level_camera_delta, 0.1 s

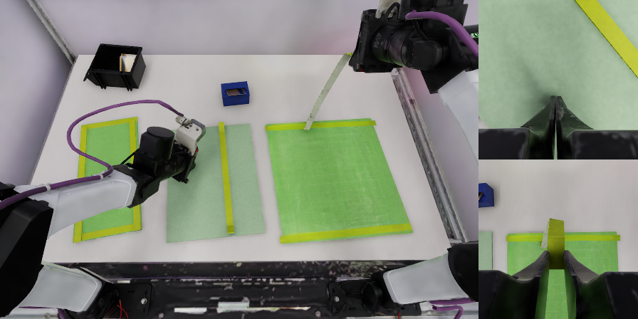R 246 402 437, -6 59 80, 100 1 7, 16. L -126 686 335, 41 67 62, 83 0 -55, 0. Camera 709, 1 89 45, 100 -1 0

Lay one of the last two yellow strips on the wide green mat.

R535475510510497499485 L494515489493500504500
